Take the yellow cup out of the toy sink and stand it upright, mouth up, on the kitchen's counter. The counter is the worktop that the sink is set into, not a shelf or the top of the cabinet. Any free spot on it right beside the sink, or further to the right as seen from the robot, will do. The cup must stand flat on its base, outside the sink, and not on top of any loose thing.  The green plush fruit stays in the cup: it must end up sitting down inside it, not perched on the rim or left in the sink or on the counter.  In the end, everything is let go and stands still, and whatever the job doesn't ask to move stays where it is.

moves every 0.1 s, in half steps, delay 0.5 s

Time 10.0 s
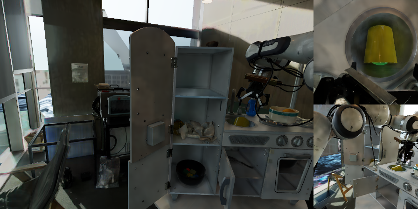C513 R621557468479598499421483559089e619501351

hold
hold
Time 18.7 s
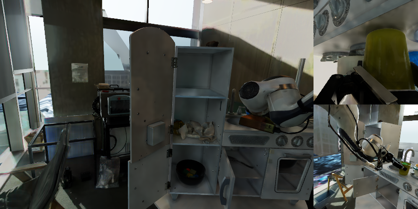C513 R640561453567546558435498576072e615479311

R506500491
R504500492
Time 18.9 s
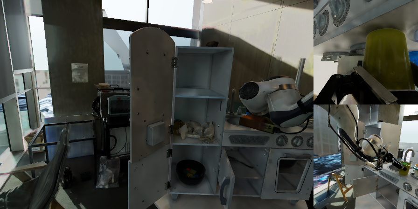C513 R640561453567546558435498576072e615479311

R503500493
R503500493
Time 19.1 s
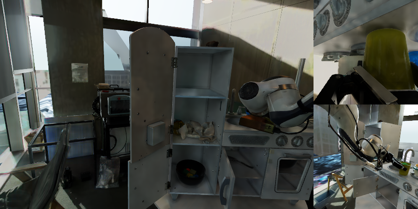C513 R640562452568545558436499577072e615479311

R501500494
R499500496
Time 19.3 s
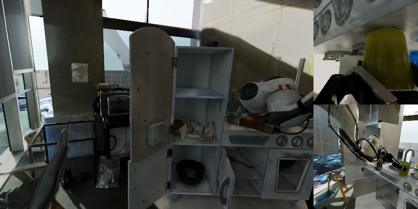C513 R641562452569545557436500577072e615479311

hold
hold
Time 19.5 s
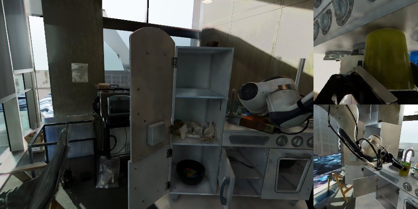C513 R641561452569545557436500577072e615479311

hold
hold
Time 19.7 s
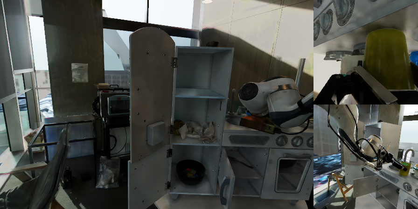C513 R641561451569545557436500577072e615479311

hold
R498500501500498500517
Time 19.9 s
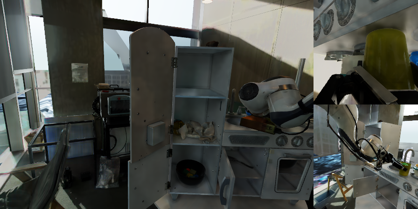C513 R641561451569545557436500577072e615479310

R498500501500498500517
R498500501500498500517
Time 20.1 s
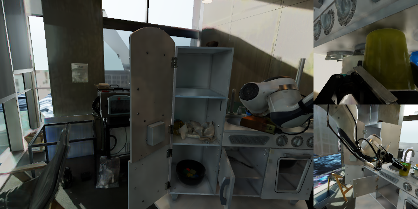C513 R641561451569545557436500577072e615479310

R500498503500498500512
R499494506
R499494506
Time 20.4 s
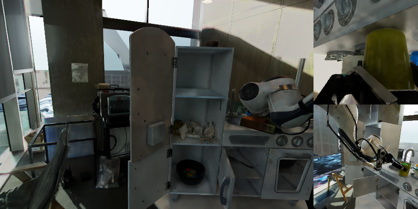C513 R641562451569545557436500577072e615479310

R499494506
R499496506
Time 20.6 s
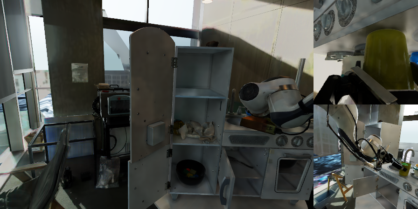C513 R641562450569545557436500577081e615479310

R499498506
R498500504
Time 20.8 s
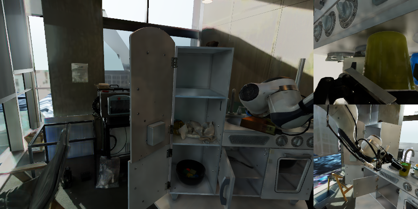C513 R641562450569545557436500577089e615479310

R498500504
hold
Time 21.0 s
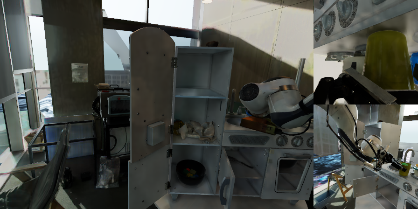C513 R641562450569545557436500577089e615479310

R496496501
R492494496
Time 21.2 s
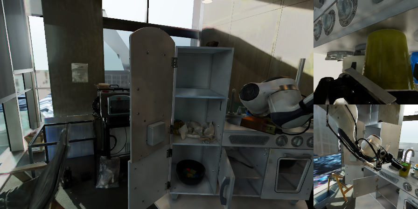C513 R641562450569545557436500577089e615479310

R480486485
R467480474
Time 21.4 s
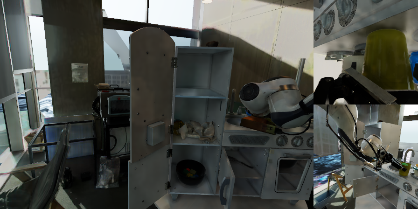C513 R641562450569545558436500577089e615479310

R456474462
R456474451
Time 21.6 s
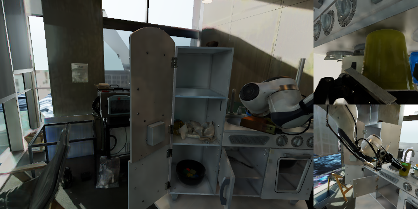C513 R641562451568545558436500576089e615479310

R461476444497506500500
R473484448496508501500
R479490453494508499500
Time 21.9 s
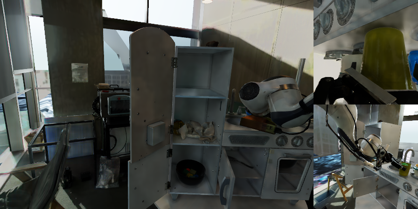C513 R640560451568544559435499576089e615478309

R485494457494508499500
R487498460494506499500
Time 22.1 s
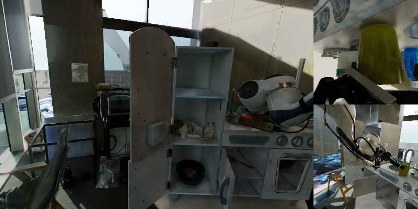C513 R636558450567544560434499575089e615478307

R488498462496506501500
R489498464496506501500
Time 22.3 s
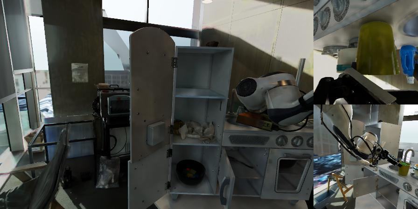C513 R633556448567544560433498575089e615478304

R490498465496508501500
R490498465494508499500
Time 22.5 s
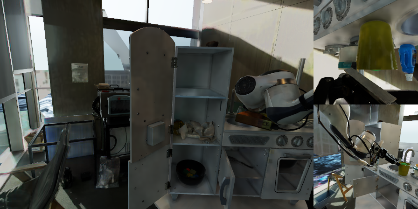C513 R631554446567544560434498575089e616477302

R490500468494508499500
R495502472494506499500
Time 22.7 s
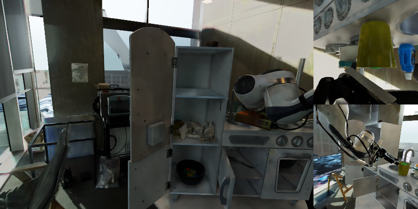C513 R630553445567544560434499575089e616477301

R499506474496506501500
R503506476496506501500
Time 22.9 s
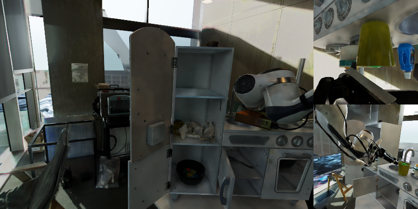C513 R629553444567544560433498575089e616477299

R503508476496508501500
R502508479496508501500
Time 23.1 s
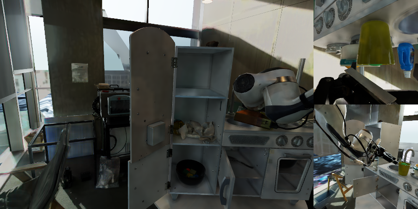C513 R628552443567544560434498575089e616477299

R500506483497506500500
R499502488
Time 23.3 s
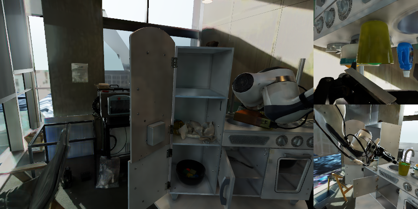C513 R627552442567544560434499575089e616477298

R500500493
hold
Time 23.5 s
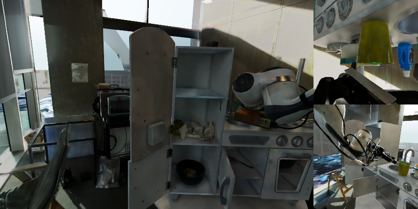C513 R627552442567544560434499575089e616477298

hold
hold
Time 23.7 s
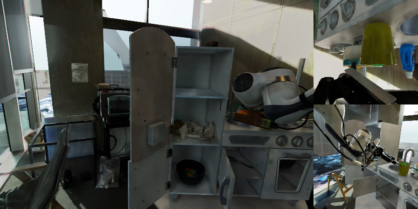C513 R628552440568544558435499576089e616477298

hold
hold
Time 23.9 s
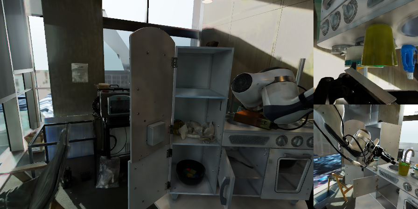C513 R627553439569545557436500577089e616477297

hold
hold
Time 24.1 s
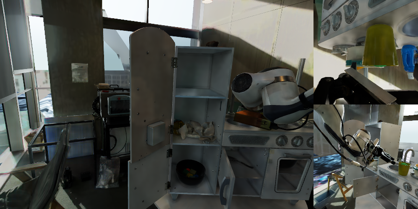C513 R627553439569545557436500577089e616477297

hold
hold
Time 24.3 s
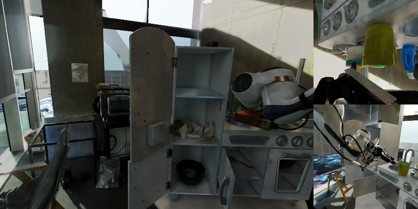C513 R628552439569544557436500577089e616477297

hold
hold
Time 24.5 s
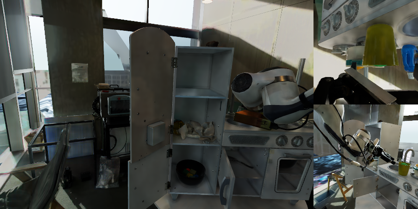C513 R628552439569544557436500577089e616477297

hold
hold
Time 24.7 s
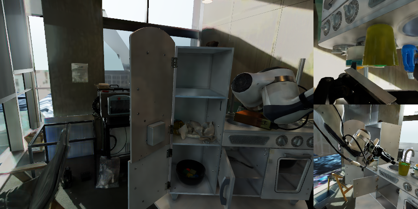C513 R628552439569544557436500577089e616477297

hold
hold
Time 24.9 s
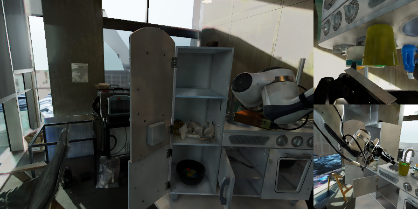C513 R628552439569544557436500577089e616477297

done
